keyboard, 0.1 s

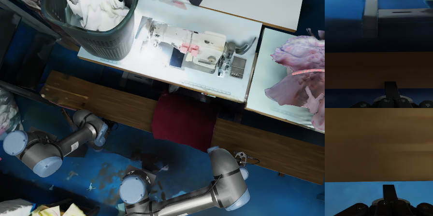R 484 1743 -9, 14 96 23, 95 -7 -29, 0. L -388 2011 368, 23 56 79, 96 0 -27, 0. Camera 2155, 0 98 20, 100 0 0

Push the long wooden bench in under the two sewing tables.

L> w1
